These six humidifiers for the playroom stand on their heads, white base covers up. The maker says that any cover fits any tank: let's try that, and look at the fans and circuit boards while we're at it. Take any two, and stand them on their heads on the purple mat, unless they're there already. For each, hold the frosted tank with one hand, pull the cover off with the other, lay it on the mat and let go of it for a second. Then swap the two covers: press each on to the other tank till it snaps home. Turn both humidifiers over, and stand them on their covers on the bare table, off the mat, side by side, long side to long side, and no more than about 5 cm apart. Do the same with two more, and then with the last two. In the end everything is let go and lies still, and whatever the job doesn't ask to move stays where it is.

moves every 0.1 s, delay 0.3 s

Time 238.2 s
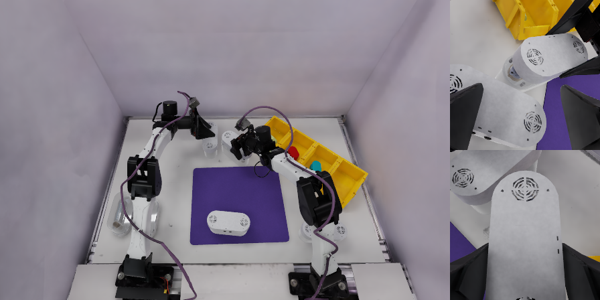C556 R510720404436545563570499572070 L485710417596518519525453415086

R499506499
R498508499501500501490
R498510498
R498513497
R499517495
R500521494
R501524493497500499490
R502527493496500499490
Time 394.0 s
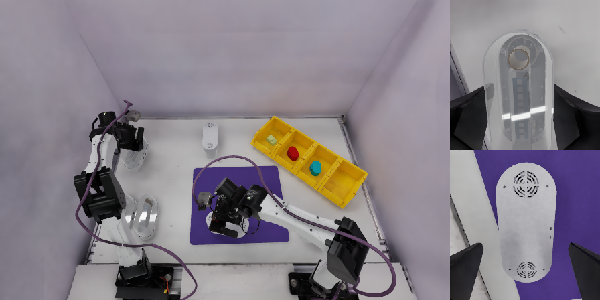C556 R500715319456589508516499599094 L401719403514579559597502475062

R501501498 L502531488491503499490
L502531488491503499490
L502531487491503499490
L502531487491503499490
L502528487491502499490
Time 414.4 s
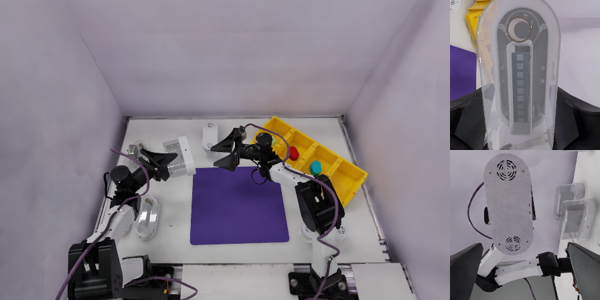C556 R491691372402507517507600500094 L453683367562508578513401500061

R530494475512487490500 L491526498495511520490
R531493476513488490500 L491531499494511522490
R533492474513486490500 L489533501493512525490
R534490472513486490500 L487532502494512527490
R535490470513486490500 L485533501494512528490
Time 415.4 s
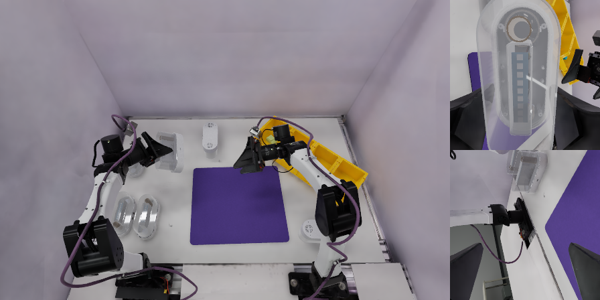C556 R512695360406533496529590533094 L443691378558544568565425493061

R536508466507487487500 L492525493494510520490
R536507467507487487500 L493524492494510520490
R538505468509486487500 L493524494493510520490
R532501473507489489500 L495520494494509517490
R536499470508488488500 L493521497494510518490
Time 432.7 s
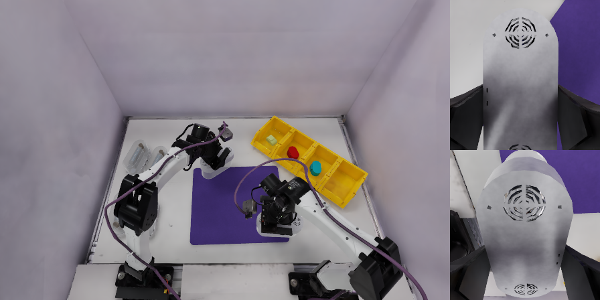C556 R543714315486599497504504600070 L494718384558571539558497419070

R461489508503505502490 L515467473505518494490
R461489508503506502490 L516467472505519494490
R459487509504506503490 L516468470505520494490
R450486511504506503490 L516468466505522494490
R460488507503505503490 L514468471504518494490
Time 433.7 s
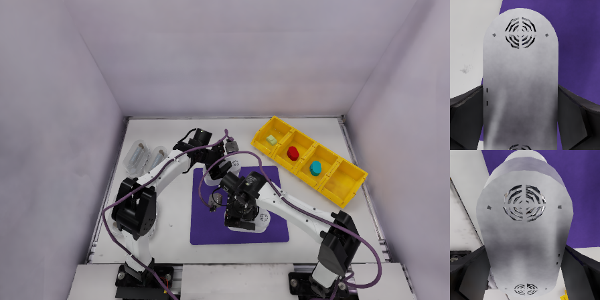C556 R517713320487599499510503599070 L499718371568571518529497404070

R483509501502505502490 L510490477502517493490
R484511502502504503490 L509494479502516493490
R486516503502504502490 L509497483501513494490
R489518502502503501490 L509499486501509494490
R491514501502502502490 L509500489500507494490
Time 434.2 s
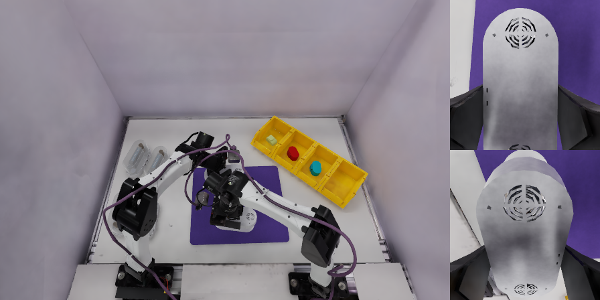C556 R507715321486599500512502599070 L501719365571570507513498401070

R492510501503502502490 L509500491500506494490
R492507501503502503490 L510497493500505494490
R492506501503502502490 L511495494501505493490
R492505501503502502490 L511495494501505493490
R492505501503501502490 L511496494500505494490
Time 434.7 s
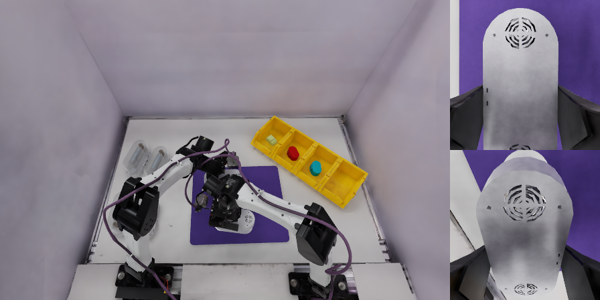C556 R506722321487599499514503599070 L500724363571570504508498400070

R492506501503501502490 L511496494500505494490
R493504501502501502490 L510494494500505494490
R493501501502501502490 L510493493500505494490
R493499501502501502490 L509492493500504494490
R494499500 L509492493500504495490
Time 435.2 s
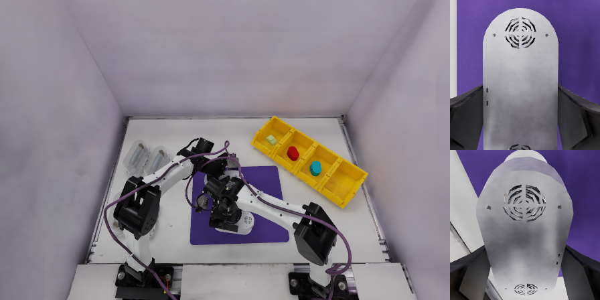C556 R506726321486599500514502599070 L500727363572569504507498400070

R494498500 L509492493500504495490
R494498500 L509492493500504495490
R494498500 L509492493500504495490
R495498500 L509492493500504495490
R497498501 L508492493499504496490
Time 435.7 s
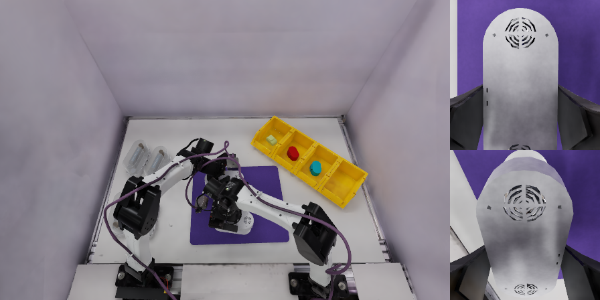C556 R505726321485599500514502599070 L501727363572569504507499400070

R498498502 L506492494499503497490
R499498502 L503492498
R499498502 L499494501
R499498501 L498495503
R499498501 L498495503
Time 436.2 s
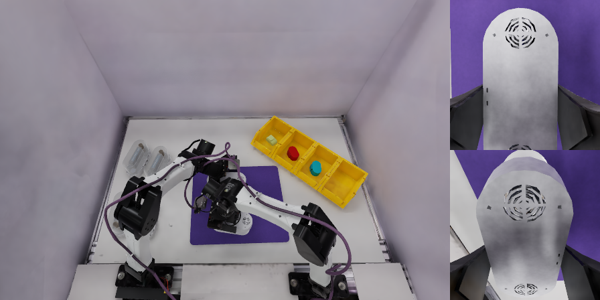C556 R504726321485599501515501599070 L503726361575566500503497400070

R499498501 L498495503
R499498501 L499495503
R499498501 L499495503
R499498501 L500494503
R499498501 L501494504
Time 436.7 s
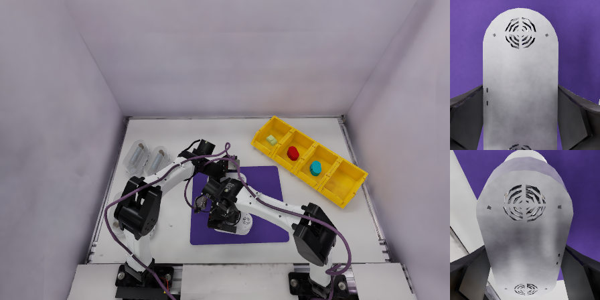C556 R504726321485599501515501599070 L503726360575566499502496400070

R499498501 L501495503
R499498501 L500497502
hold
hold
hold
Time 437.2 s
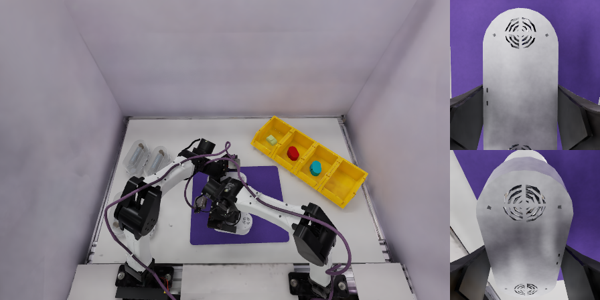C556 R504726321485599501515501599070 L503725361575566500502497400070

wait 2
R506503499
R511505498
R510508498
R510510497
R508507498 L495504502
R506506499 L491507503
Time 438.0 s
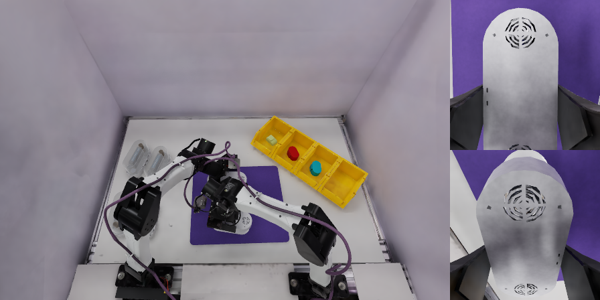C556 R504726321485599502515501599070 L504725361576566500502497400070

R506504499501500500521 L492510503
R506502499500500500521 L493512502
R506502499500500500520 L495513500
R507502499 L497515498
R507495499 L497512498499501501518
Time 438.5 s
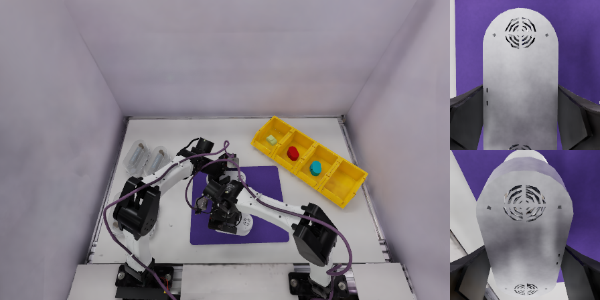C556 R504728321485599502515501599079 L502725362576565501503498400070

R507487498 L497510498499501501518
R506480498501500504500 L497509498499500500517
R505474499502500509500 L497510497
R505476499503500517500 L496503496
R506481499503500521500 L495498494496500502500
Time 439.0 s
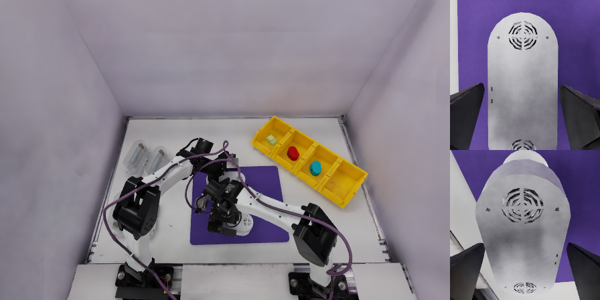C556 R504727321485599502515501599090 L502725362576565502503500400085

R506492497502499522500 L495486493495500502500
R501497498502498522500 L495474493494500503500
R496500498502497520500 L496471495495500502500
R495500499502497520500 L491470486494501500500
R495498499503497522500 L485475476493502499500
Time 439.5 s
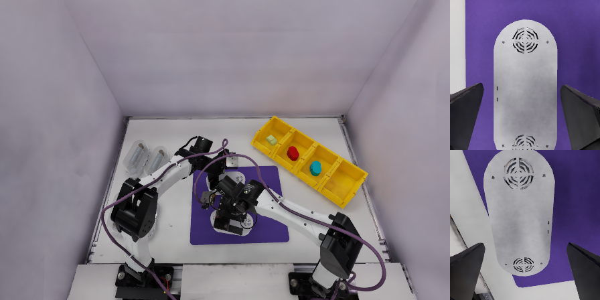C556 R507718321466594507517499598090 L503720363577564504503502400085

R496498499502498520500 L484484473491503499500
R497497499503498520500 L480494466492504497500
R495497500503497520500 L477507459491505495500
R497500499503497520500 L474518453490505495500
R498501499502497515500 L474520452491506493500
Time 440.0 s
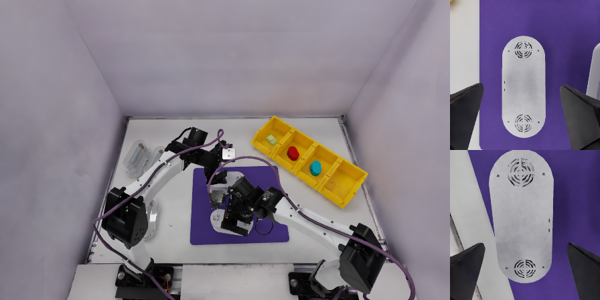C556 R507717321447584510518500598090 L501703361580560505502505400085

R496500499502497511500 L478518455493506492500
R494500499501497507500 L479517457494506491500
R497504497500497505500 L480520458494506490500
R500506496499498503500 L480524458494507490500
R501507496499498502500 L481528459493507490500
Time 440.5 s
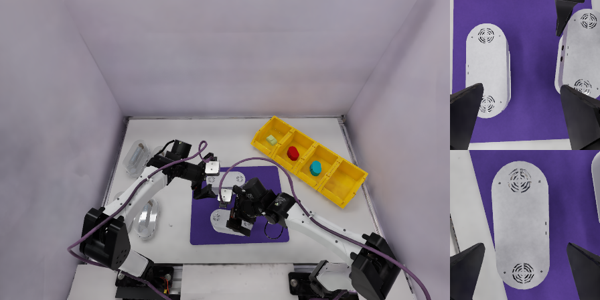C556 R507715322434574512517499599090 L490702343585552499497502400085

R501505497 L484536463493507490500
L487540468493507490500
L490541472494506491500
L493534478494505492500
L496530484495505493500
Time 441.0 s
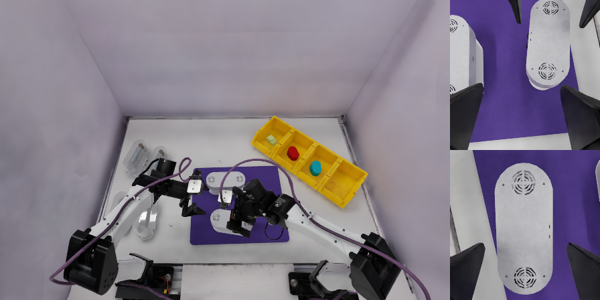C556 R507717321432573510516501599090 L483707331590542494493502400085

L498527488495504494500
R501502499 L498528489493504495500
R501502499 L498530488491503496500
L498528488491503497500
L498527488491502497500
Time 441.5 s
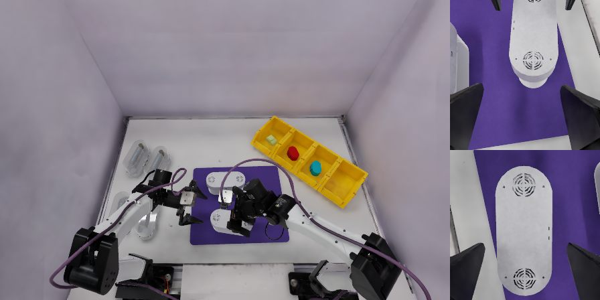C556 R506716321431572510515500599090 L481715326593535491488505401085

L498526488490502497500
L497526487490502498500
L497524487489501498500
L497521486489501499500
L497519486489501499500
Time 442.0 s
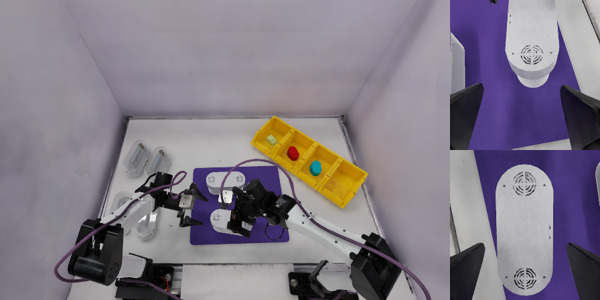C556 R506717321432572510515500599090 L481720326594531489486507401085

L498518487489501500500
L497517487489500500500
L497517487488500500500
L497517486488500500500
L498515488489500501500
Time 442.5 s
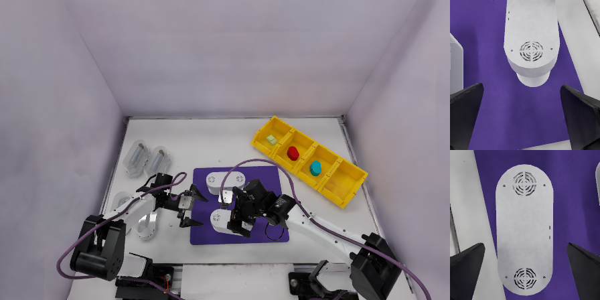C556 R506717321432572510515500599090 L481721326595530488485508401085

L498509491492500500500
L499502495496500500500
L500500497
L500500497
L500501498
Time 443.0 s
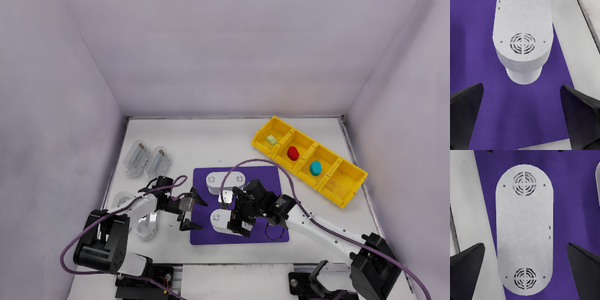C556 R506717321432572510515500599090 L481725324595529486485500401085

hold
hold
hold
R497505500 L511499509503499496500
R493511500 L522498518506497491500
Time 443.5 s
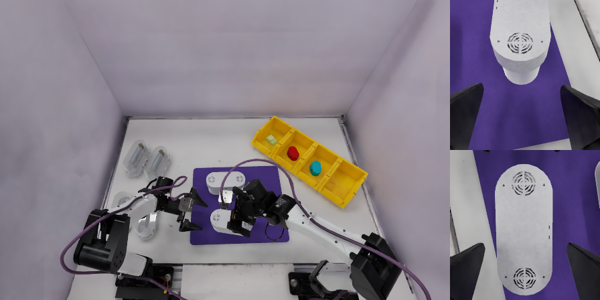C556 R506717321432572510515500599090 L481725323595528485485499401085

R492519501 L527499516507497489500
R492527501 L529498514507499489500
R492530501 L527495513507499489500
R492530502 L525494512508499489500
R491522503 L522498506506499491500
R491517503 L521501503505499492500
